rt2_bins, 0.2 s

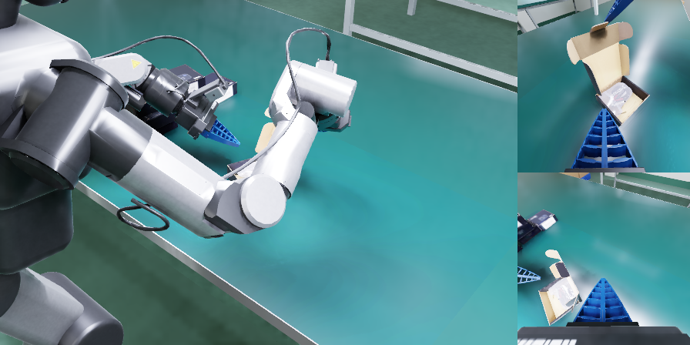R 564 -212 154, 59 36 -72, 52 -85 0, 0. L 485 -27 76, 40 -74 -54, -88 -48 0, 0. Camera -356 -857 878, 60 53 -60, 67 -75 0

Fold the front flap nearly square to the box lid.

0 143 145 117 125 132 130 255 116 133 127 126 128 130 255
